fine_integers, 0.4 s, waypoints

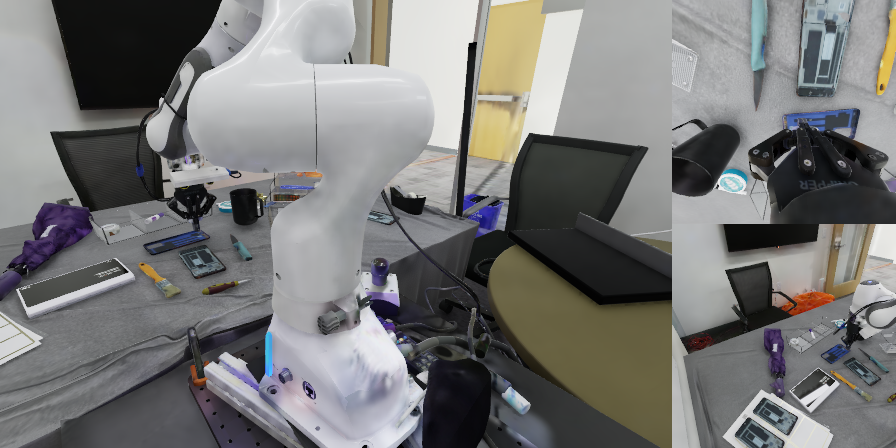R 634 -34 51, 2 0 -100, 4 100 0, 3. Camera -315 224 433, 72 -58 -38, -63 -78 0
63429,-3390,5127,604,31190,-5,285

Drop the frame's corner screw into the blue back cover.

64738,-4180,2474,611,31460,62,0
